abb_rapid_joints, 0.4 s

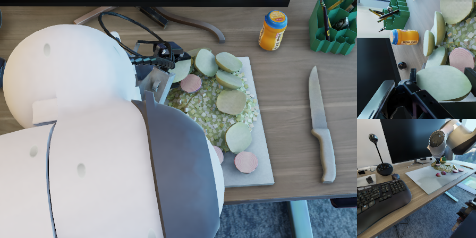R joints 15 45 -10 -99 -91 134 41, 745 -69 124, 53 -72 -46, -37 30 -88, 67. Camera 152 -2 861, 54 -7 -84, -3 -100 6
MoveAbsJ [14.7,44.8,-10.3,-98.8,-91.4,134.0,40.7], vmax, fine, tool0;
g_MoveTo 67.4;

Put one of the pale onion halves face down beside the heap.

MoveAbsJ [13.6,52.7,-7.9,-86.6,-86.1,134.9,93.1], vmax, fine, tool0;
g_MoveTo 26.8;
